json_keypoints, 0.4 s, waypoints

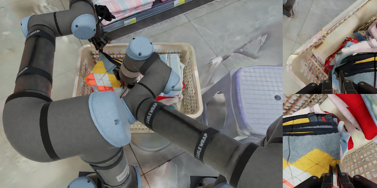R 436 139 374, 5 25 -97, -57 -79 -24, 9. L 613 264 399, -3 -4 -100, -57 -82 5, 17. Camera 56 42 1164, 40 2 -92, 3 -100 -1
{"right": {"points": [430.2, 108.9, 489.9, 444.8, 151.0, 377.5, 428.0, 127.9, 370.5]}, "left": {"points": [616.5, 269.0, 518.6, 602.5, 249.1, 399.7, 623.6, 279.4, 397.8]}}

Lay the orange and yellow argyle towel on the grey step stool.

{"right": {"points": [431.6, 101.5, 527.0, 443.8, 140.2, 413.6, 433.0, 123.9, 408.7]}, "left": {"points": [611.9, 267.8, 555.9, 604.1, 253.4, 436.6, 615.0, 270.3, 435.6]}}
